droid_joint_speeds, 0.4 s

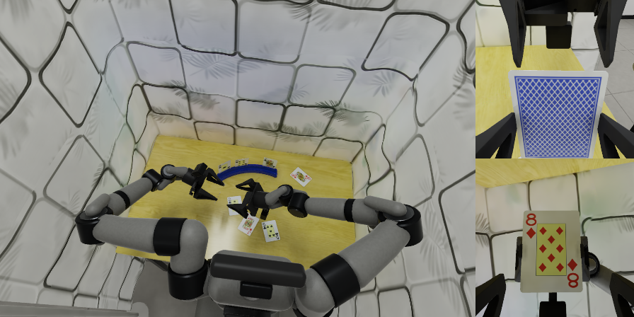R joints -85 48 -108 -122 -113 10 4, 292 73 278, 20 87 -46, -96 26 7, 79. L joints -42 76 -66 -103 54 -30 -78, 314 136 256, -28 -93 -23, -96 27 8, 62. Camera -83 43 1210, 49 3 -87, 11 -99 3

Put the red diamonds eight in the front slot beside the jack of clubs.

[0.00, 0.00, 0.01, -0.01, 0.01, -0.01, -0.01, 0.10, 0.00, 0.00, 0.00, 0.00, 0.00, 0.00, 0.00, 0.38]
